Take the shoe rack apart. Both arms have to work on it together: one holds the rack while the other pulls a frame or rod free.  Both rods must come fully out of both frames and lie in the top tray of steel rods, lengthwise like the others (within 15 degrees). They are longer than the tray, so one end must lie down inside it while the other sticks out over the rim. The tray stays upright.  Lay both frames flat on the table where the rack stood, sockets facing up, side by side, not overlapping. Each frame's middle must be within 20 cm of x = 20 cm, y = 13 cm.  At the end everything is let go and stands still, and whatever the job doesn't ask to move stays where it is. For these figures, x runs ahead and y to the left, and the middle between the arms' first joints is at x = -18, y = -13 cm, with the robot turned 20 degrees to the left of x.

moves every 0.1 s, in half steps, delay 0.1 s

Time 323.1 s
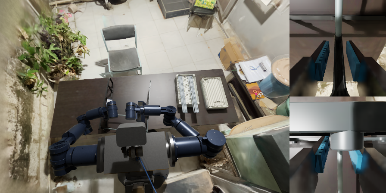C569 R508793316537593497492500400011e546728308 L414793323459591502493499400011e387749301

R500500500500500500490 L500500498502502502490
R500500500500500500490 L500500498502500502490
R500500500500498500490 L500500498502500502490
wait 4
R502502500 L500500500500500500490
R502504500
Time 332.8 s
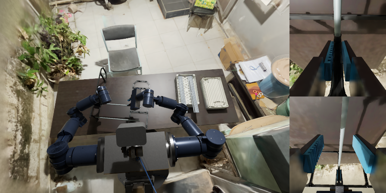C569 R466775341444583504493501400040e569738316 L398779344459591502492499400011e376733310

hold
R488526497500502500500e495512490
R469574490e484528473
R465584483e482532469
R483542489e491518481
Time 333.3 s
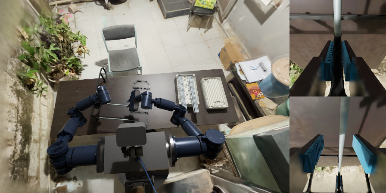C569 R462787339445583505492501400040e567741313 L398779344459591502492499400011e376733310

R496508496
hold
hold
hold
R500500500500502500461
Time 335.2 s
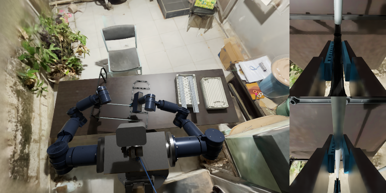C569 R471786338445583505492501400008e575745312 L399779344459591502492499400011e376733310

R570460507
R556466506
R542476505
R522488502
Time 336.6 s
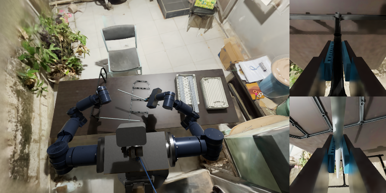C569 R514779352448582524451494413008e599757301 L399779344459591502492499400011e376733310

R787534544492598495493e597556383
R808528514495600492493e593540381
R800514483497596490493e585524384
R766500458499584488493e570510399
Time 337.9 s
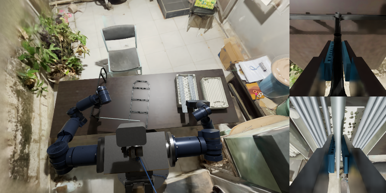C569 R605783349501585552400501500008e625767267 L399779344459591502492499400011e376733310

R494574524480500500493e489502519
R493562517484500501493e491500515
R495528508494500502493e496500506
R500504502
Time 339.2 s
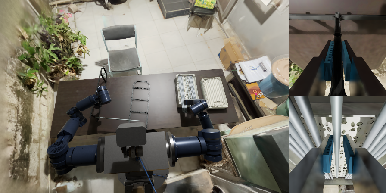C569 R604795353500591542400500499014e624767271 L399779344459591502492499400011e376733310

hold
R500486500
R500472500
R500454502
R500438502
R476446494502496500511
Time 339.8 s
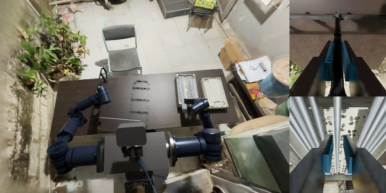C569 R604788353500591541400500499014e623765276 L399779344459591502492499400011e376733310

R453460486502490500511
R445464484502488500513
R445464484502488500510
R457472487500490502508e498486530
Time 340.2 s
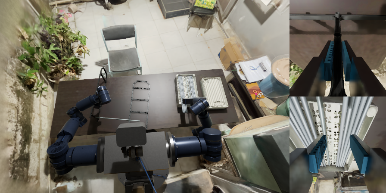C569 R594778350497590543400500492035e620764284 L399779344459591502492499400011e376733310

R469478492500492502505e508484525
R486488497
R496498500
hold
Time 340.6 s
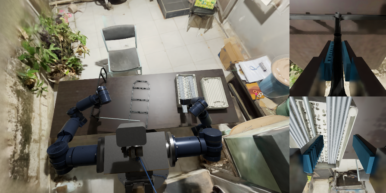C569 R590775349495590543401499489040e619762288 L399779344459591502492499400011e376733310

hold
R478504502500494500500e490502503
R419516506498476504500e465506513
R341526504495454508500e432508523
R272528493495434510500e401506533
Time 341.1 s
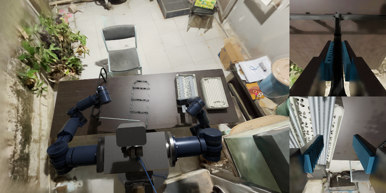C569 R577778349488591540403498476040e613763290 L399779344459591502492499400011e376733310

R221520471497420510500e377500535
R196506437503412512500e363490530
R193490402507408513500e358480519
R213476376511412513500e359470511
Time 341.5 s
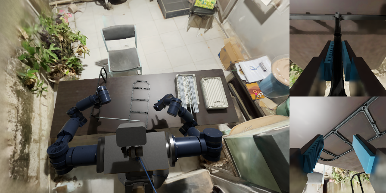C569 R519781340461589524434492425040e589762296 L399779344459591502492499400011e376733310

R252466363515422513500e372464500
R301466368515434509500e390462494
R358470393514450507500e416466492
R419480432508470505500e450478494
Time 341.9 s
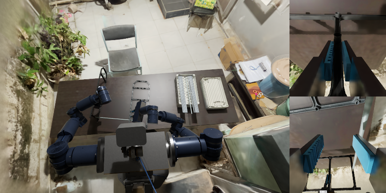C569 R471775314446584507483498401040e564755296 L399779344459591502492499400011e376733310

R470492474502490502500e482492497
R492498495
hold
hold
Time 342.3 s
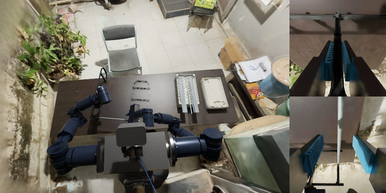C569 R463774308444583504493500400040e559754295 L399779344459591502492499400011e376733310

hold
R490524499e503506492
R470572498500502500500e508520477
R468584494e508522473
R486546495e505512486
R496510500
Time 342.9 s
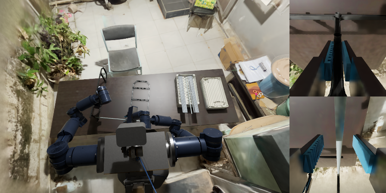C569 R458786307445583505492500400040e560756292 L399779344459591502492499400011e376733310

hold
hold
hold
R500500500500500500460
R500500500500500500460
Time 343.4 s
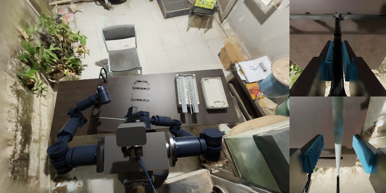C569 R458786307445583505492500400031e560756292 L399779344459591502492499400011e376733310

R500500500500500500478
R500500500500500500493
R500500500500500500494
R500500500500500500494
R504500498
R508500499
R518500499
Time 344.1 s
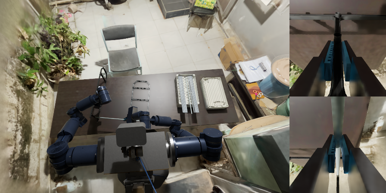C569 R459786307444583505492500400008e561756292 L399779344459591502492499400011e376733310

R526502498
R528502498e529502516
R528502498e529502518
R541486509
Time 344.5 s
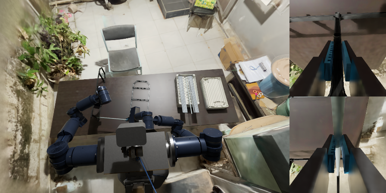C569 R464786307444583505491500400008e565758293 L399779344459591502492499400011e376733310

R553470516
R560462523
R564458523
R553466520
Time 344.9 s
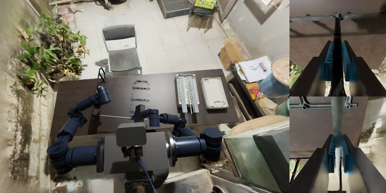C569 R477779310444583505491500400008e572758297 L399779344459591502492499400011e376733310

R539476515
R519488508
R504498502
R500500500
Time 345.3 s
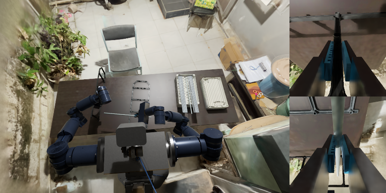C569 R481775313444583505491500400008e575757299 L399779344459591502492499400011e376733310

hold
R511500513500506500493e506504496
R541504547496524502493e527516490
R585510591494548504493e552528478
R639520625492566503493e575538464
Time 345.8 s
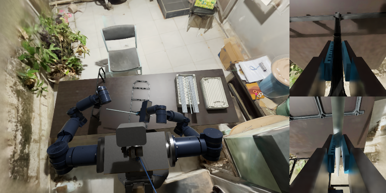C569 R490776323445582513474497404008e581760296 L399779344459591502492499400011e376733310

R692530637490582501493e590540453
R743534633492594499493e601538442
R780532610494596496493e604530432
R799526575497596492493e600520429
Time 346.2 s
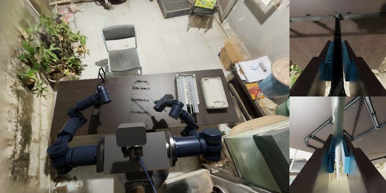C569 R531781347459583537426493434008e597766287 L399779344459591502492499400011e376733310

R792514540501590490493e592512431
R760500510503578490493e579504438
R701492491503558490493e560498452
R619492489503534492493e534498471
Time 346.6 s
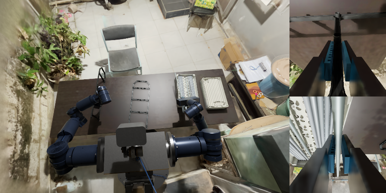C569 R588782355493584553401498489008e615769275 L399779344459591502492499400011e376733310

R544496495502514498493e513500487
R508500499
hold
hold
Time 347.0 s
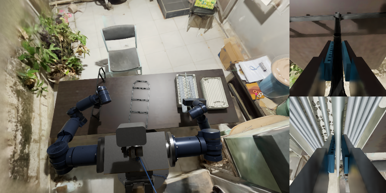C569 R599782354500584554400501500008e618769271 L399779344459591502492499400011e376734310

hold
R500502500 L504504498500500494490
L510506495499502488490
R500504500498500500493 L517508491500504480490
R500508500 L523512490498504474490
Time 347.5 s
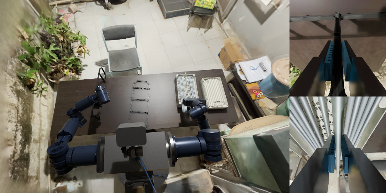C569 R599782354500584554400500500008e618769271 L400779343465593502492499400011e374734309

R500508500498500500493 L523514488498504472490
R500508500 L523514488498504472490e459506483
R500508500498500500493 L523514488498504472490e457502481
R500508500 L521514490498502474490
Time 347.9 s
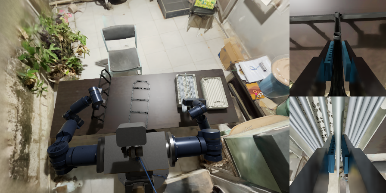C569 R599783354501584554400501500008e618769271 L405782341485599502489500401011e368737305

R500508500498500500493 L521516490498502474490
R502508500 L519518489498500474490
R502508500496500500493 L519520489498500476490
R500508500 L519522489498500476490e468518467
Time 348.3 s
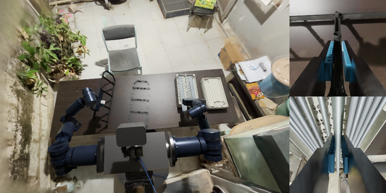C569 R599785354501585552400501500008e618769271 L409785339504600501488501401011e361741299

R500508498 L519520489498500476490e469518466
R500508498 L517520489498500476490
R500508500498500500493 L517520489498500476490
R500508500e492502503 L517520489498500476490
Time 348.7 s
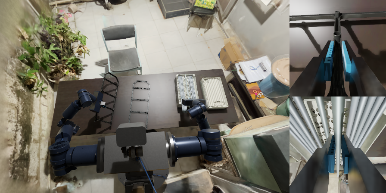C569 R599786353501586551400501500008e618769270 L413789337522598499488502401011e356745292

R500508500498500500493 L517522489500500476490
R500508500 L515524489498500478490
R500508500498498500493 L513524489498500478490
R500508500496498500493 L513522491498498478490
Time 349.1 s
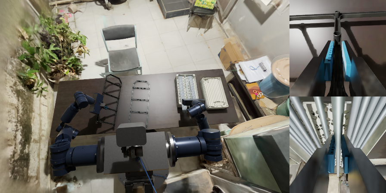C569 R599788354501587550400501500008e617769270 L417794335539592498488503401011e353750284

R500508500 L513524491498498478490
R500508500 L513524491498500478490
R500508500498500500493 L513524491498500478490
R500508500 L513522491498500478490
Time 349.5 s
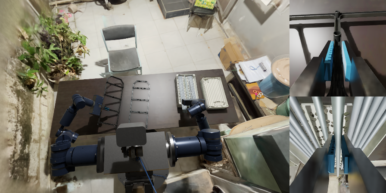C569 R599790354501588548400501500008e617769270 L420799333555583497489504401011e351755275

R502508500 L511524491498500480490
R500508500498500500493 L509524493499498482490
R500508500 L509524493499498482490
R500508500498500500493 L509526493497500482490
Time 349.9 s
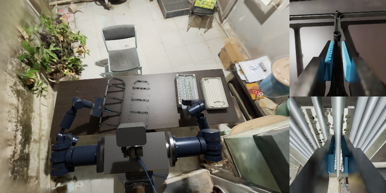C569 R599791354501588547400501500008e617769270 L422804331566575497490505401011e352758269

R500508498496500500493 L509526493497500482490
R500508500 L509524493499500482490
R502508500 L509524493497500482490
R500508500498500500493 L509524493497498482490
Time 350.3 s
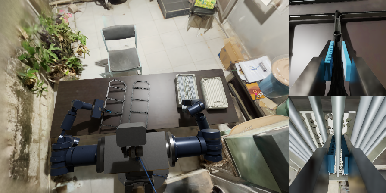C569 R599793353501589546400501500008e617769270 L423809330574567495490505401011e353760266

R500508500 L509524493499498482490
R500508500 L507524492499500482490
R500508498498500500493 L506518496497500486490
R500506498 L506514498499500490490
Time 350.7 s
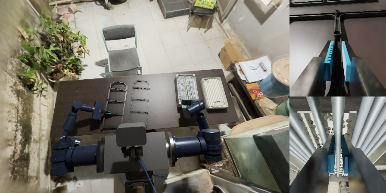C569 R600794354501589545400501500008e617769270 L425814328582556495491505401011e355762264

R500502500498500500514 L504506498500500494514
R500500500500500500506 L500500500500500498512
hold
hold
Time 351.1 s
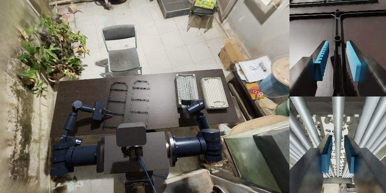C569 R599795353501590544400501500015e617769270 L425815328584553495491505400023e356763264

hold
hold
hold
R500486500 L498486500500500500507
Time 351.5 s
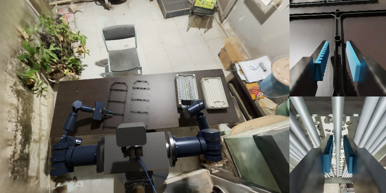C569 R599795353501590544400501500014e617769271 L425815328584553495491505400023e356762264

R500472500 L494472500500500500507
R500452502 L484454501500500500512
R500440502 L478440502500500500510
R499426482500500500518 L464428503
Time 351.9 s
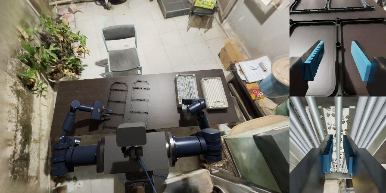C569 R600786353501590544400501500014e616767278 L422806328585553495492504400039e353760264

R499416462500500500518 L454418502
R499432466500500500513 L460434503
R500450476500500500508e513476541 L472452502e488488505
R501474488e519484519 L486476501e498496504
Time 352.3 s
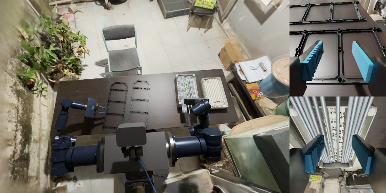C569 R599773347501590543400501501039e615764287 L415793329585553495492505400039e348757264

R502494496 L496494502
hold
hold
hold
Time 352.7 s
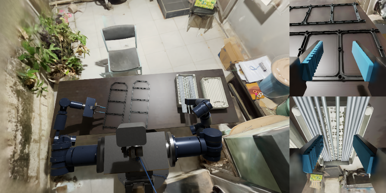C569 R599770346501590544400500501041e617763289 L414791329585553496492505400039e347756265

hold
hold
hold
hold
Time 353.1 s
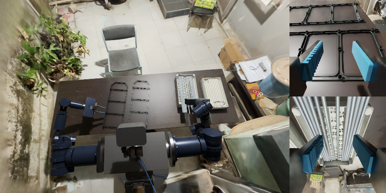C569 R599770346501590544400500501041e617763289 L414791329585553496492505400039e347756265

hold
hold
hold
hold
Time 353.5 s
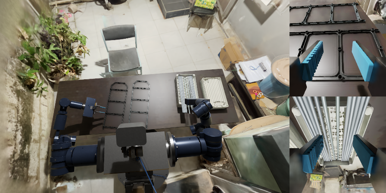C569 R599770346501590544400500501041e617763289 L414791329585553496492505400039e347756265

hold
hold
hold
hold
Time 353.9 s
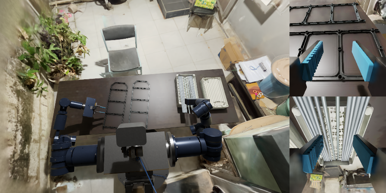C569 R599770346501590544400500501041e617763289 L414791329585553496492505400039e347756265

done
